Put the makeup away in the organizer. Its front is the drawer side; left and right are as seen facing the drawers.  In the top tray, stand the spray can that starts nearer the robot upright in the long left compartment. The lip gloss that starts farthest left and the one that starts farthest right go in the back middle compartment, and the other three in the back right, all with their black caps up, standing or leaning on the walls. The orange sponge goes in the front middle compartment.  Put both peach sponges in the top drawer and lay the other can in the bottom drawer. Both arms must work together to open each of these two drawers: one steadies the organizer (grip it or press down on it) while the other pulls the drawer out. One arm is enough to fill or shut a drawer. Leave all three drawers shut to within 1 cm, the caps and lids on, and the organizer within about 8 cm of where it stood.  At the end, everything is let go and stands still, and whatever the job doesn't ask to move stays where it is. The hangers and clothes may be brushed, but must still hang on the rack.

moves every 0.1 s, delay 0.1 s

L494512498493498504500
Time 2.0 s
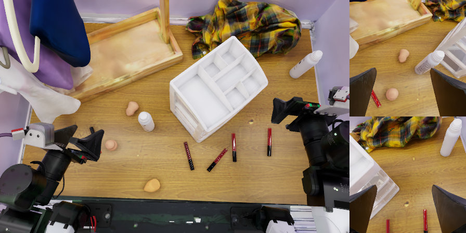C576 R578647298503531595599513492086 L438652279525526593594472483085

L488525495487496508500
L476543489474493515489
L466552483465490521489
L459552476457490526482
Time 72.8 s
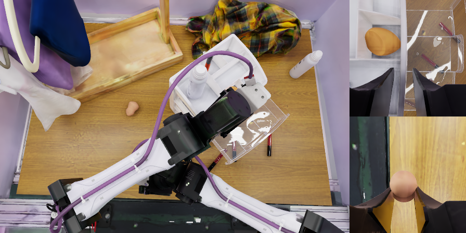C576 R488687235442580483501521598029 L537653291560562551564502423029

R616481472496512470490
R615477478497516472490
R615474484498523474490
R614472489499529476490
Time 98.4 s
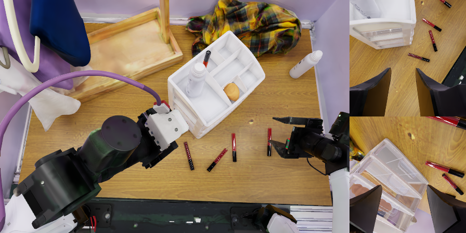C576 R579677282486590542478539410072 L495632271567558546556502417039

R526529466462556511500
R522535471469546507500
R519540475474538504500
R510541475479525503500
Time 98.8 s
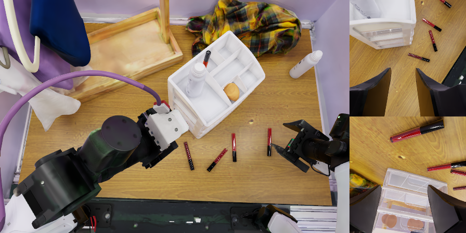C576 R586683278490596525438514422072 L495632271567558546556502417039

R502543471481516503500
R499534472484510503500
R500523477488507501500
R501516480490505500500
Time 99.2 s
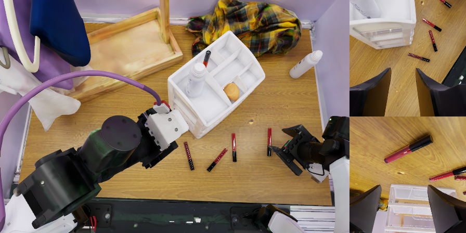C576 R587690276490598517430505428072 L495632271567558546556502417039

R500515480490504500500
R499515479490504501500
R499515478490504501500
R499513480491503501500
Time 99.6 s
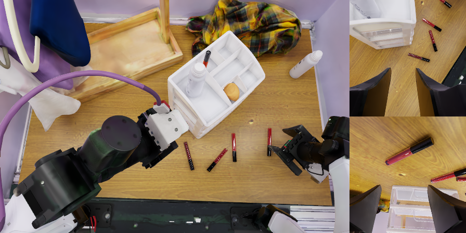C576 R587692275491598516429504430072 L495632271567558546556502417039

R499508486493502501500
R499504491495501501500
R498502495497500501500
R498501497
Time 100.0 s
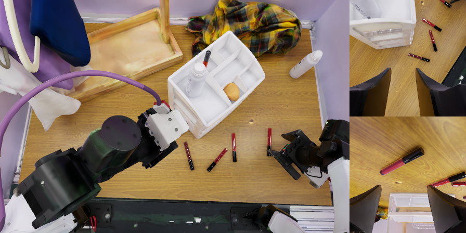C576 R587694271490599510428500431072 L495632271567558546556502417039

hold
hold
hold
hold
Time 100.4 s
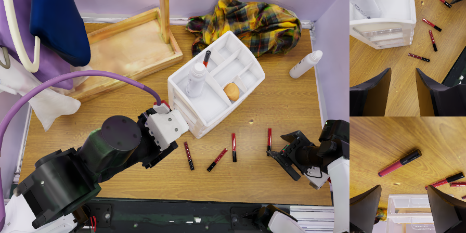C576 R587694271490599509428499431072 L495632271567558546556502417039

R502506507503500499500
R504512514506501497500
R501525512505501498500
R498533509503500499500
R498531507
R498525508502499499500
